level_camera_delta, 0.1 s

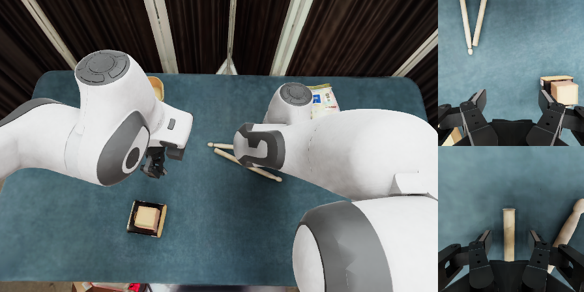R 162 814 311, -1 100 0, -11 -1 -99, 51. L -121 611 216, 8 100 -2, -22 0 -97, 70. Camera 837, 1 93 37, 100 -1 0

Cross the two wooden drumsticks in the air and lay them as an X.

R500500500500500500496 L500500500500500500500
